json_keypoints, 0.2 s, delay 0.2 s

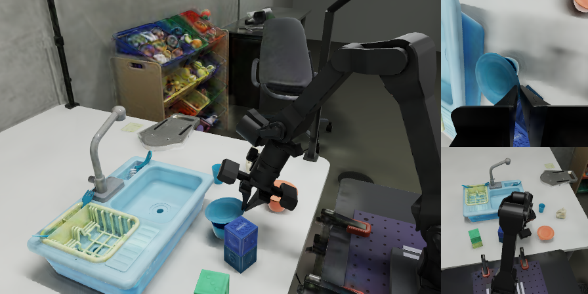R 382 -116 100, 36 10 -93, -90 -23 -37, 2. Camera 174 500 637, 35 -79 -50, -92 -40 0
{"arm": {"points": [338.8, -127.7, 211.7, 391.5, -113.1, 104.3, 371.5, -118.3, 96.1]}}

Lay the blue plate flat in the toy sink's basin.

{"arm": {"points": [392.2, -109.5, 279.1, 442.8, -99.2, 170.3, 424.3, -102.3, 163.3]}}
